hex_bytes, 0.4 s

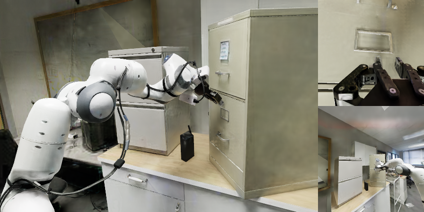R 279 244 1009, 71 66 24, -32 0 95, 35. Camera 634, -1 23 97, 100 6 0

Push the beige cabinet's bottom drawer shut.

86D7EF75582384882B9AE
